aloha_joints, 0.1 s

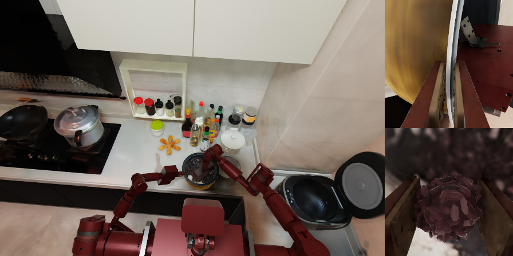R joints -22 107 27 -32 52 85 2, 478 -25 32, 3 4 -100, 68 -74 -1, 31. L joints 64 88 -62 -102 -47 66 -62, 441 100 136, 38 -82 -42, 18 -38 91, 4. Camera -95 33 1224, 64 2 -77, 7 -100 3
[1.108, 1.545, -1.086, -1.781, -0.819, 1.152, -1.084, 0.06, -0.386, 1.869, 0.465, -0.559, 0.902, 1.484, 0.036, 0.42]

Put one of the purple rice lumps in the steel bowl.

[1.108, 1.545, -1.086, -1.781, -0.819, 1.152, -1.084, 0.00, -0.386, 1.868, 0.465, -0.560, 0.902, 1.484, 0.036, 0.62]
